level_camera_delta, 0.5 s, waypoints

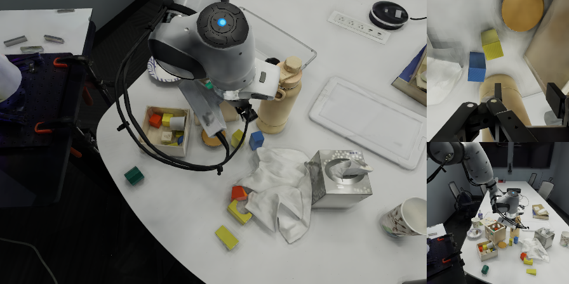R 66 586 396, 16 96 24, -50 -13 86, 54. Camera 745, 0 89 45, 100 0 0

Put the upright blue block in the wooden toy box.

R544563469494512482499
